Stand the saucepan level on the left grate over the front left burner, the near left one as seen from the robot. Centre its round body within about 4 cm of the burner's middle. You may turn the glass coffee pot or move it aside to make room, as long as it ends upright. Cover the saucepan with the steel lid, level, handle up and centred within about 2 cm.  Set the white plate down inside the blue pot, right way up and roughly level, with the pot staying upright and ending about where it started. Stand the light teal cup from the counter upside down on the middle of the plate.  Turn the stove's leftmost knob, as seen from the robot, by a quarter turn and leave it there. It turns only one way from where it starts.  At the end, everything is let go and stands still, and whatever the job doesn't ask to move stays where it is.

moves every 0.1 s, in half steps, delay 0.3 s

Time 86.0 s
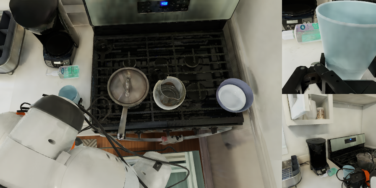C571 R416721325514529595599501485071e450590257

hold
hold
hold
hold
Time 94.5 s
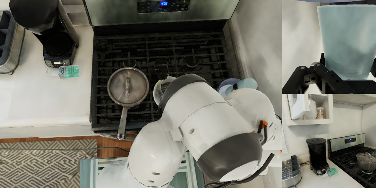C571 R610688326509503600400496509071e532590270

R522530494501502491490e518540529
R520528493501502491490
R517528494500502493490
R516526496500502493490
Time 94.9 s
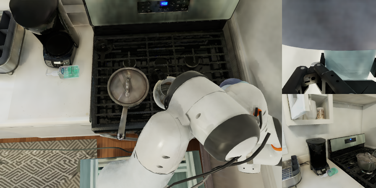C571 R610695326508503600400496508071e536597276

R516518496501502491490
R517510494501502491490e506520513
R518504492501504491490e506514510
R517502491501504491490
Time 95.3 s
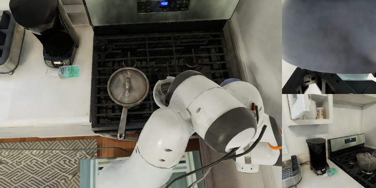C571 R610699327508503600400496508071e537601279

R514500492500502493490
R513498494500502493490
R513498494500502493490
R509498496
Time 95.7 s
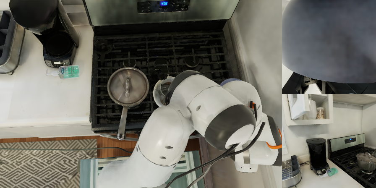C571 R611700326508503600400497508071e538603280

R504500498
hold
hold
hold
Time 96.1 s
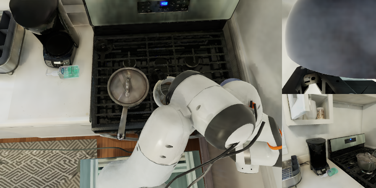C571 R613699326509503600400500509071e538603280

hold
hold
R500500500500500500517
R500500500500500500517
R500500500500500500517
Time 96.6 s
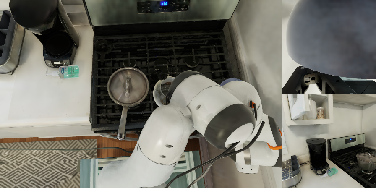C571 R613700326509503600400500509071e538603281

R500500500499500502511
hold
hold
hold
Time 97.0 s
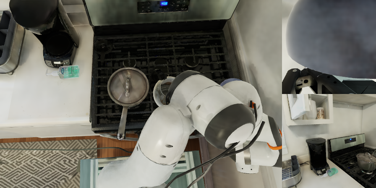C571 R613699326509502600400500509087e538603281

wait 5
R497498477
R495494457
R490486427
R484478405502502501500
R468442402504518500500e467440466
R454410405504536500500e418390438
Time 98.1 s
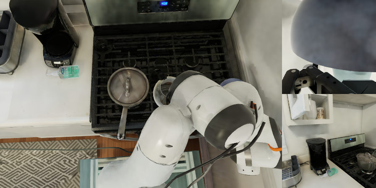C571 R613699322509504599400500509088e538602280

R443398431505542499500
R437398458507542500500
R447428483509532501500
R460456493509520501500e443426427
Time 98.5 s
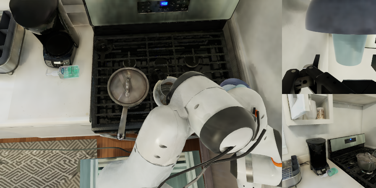C571 R612692307520506598402501520088e533596276

R477476496507512500500e475460452
R490490494504508498500
R498496496500506496500
R498498499500504496500
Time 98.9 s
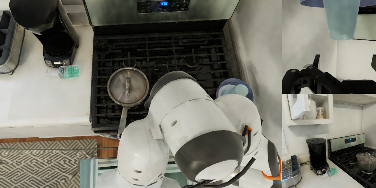C571 R606683305530504595405498530088e522584268

R497496501
R497496501
R498496499
hold
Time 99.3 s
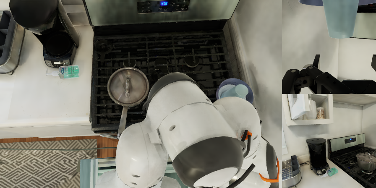C571 R605683305532503595405499532088e521582267

hold
hold
hold
hold
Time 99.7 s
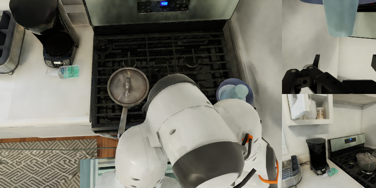C571 R605683305533503594405500533088e521582266

hold
hold
hold
hold
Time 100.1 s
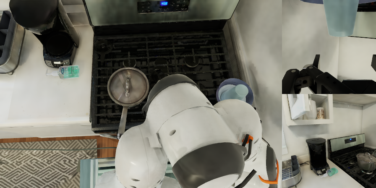C571 R605682305533503594406500533088e521582265

hold
hold
hold
hold
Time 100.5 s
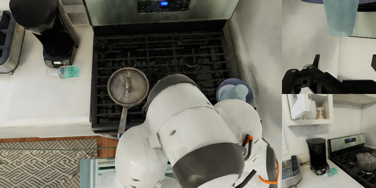C571 R605682305533503594406500533088e521582265

hold
hold
hold
hold
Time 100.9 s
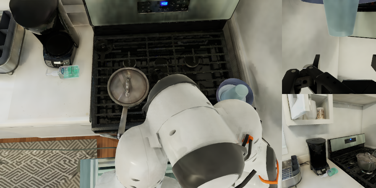C571 R605682305533503594406500533088e521582265

done
